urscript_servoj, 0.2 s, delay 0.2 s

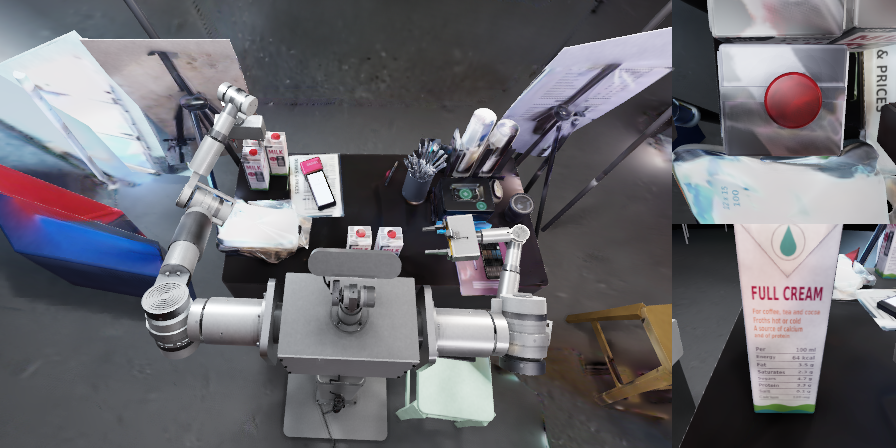R joints 114 -64 -83 -73 104 108 -82, 375 -276 162, -5 98 -18, 100 5 1, 79. L joints -155 -85 124 -65 -31 108 -30, 684 367 249, 20 0 -98, 2 -100 0, 79. Camera -199 33 1310, 48 0 -88, 4 -100 2
servoj([1.9943, -1.1128, -1.4460, -1.2657, 1.8081, 1.8934, -1.4299]) # right
rq_move(3) # right
servoj([-2.6985, -1.4758, 2.1663, -1.1288, -0.5468, 1.8865, -0.5248]) # left
rq_move(2) # left

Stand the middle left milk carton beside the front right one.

rq_move(1) # right
servoj([-2.6699, -1.4728, 2.1672, -1.1449, -0.5371, 1.8734, -0.5319]) # left
rq_move(0) # left
